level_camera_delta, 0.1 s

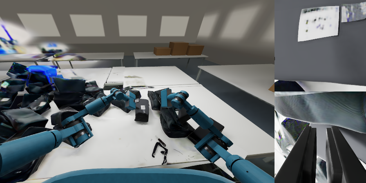R 207 524 638, -26 69 68, -2 70 -72, 6. L 9 577 627, 59 73 34, 2 40 -91, 68. Base. Camera 744, 0 56 83, 100 0 0

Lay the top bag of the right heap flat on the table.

R533464491499489503499 L538479483498501489500 B500500500
